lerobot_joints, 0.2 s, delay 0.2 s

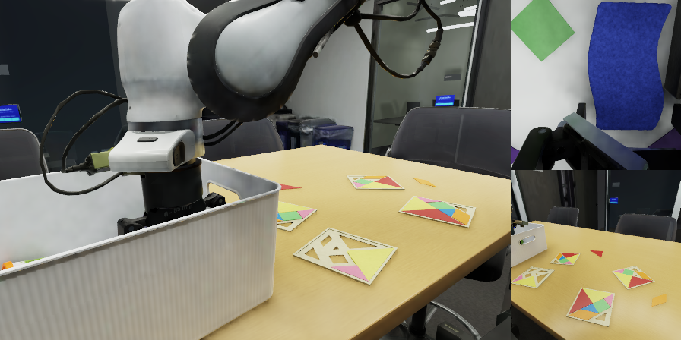R joints 4 36 48 -111 -35 130 -121, 403 458 25, 0 -2 -100, 22 -98 2, 84. Camera 26 535 273, 86 -45 -26, -47 -88 -2
{"j1.pos": 3.8, "j2.pos": 36.0, "j3.pos": 48.5, "j4.pos": -111.3, "j5.pos": -35.5, "j6.pos": 130.1, "j7.pos": -121.5, "grip.pos": 96}

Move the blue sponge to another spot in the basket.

{"j1.pos": 3.7, "j2.pos": 36.0, "j3.pos": 48.3, "j4.pos": -112.1, "j5.pos": -35.7, "j6.pos": 131.8, "j7.pos": -121.0, "grip.pos": 95}
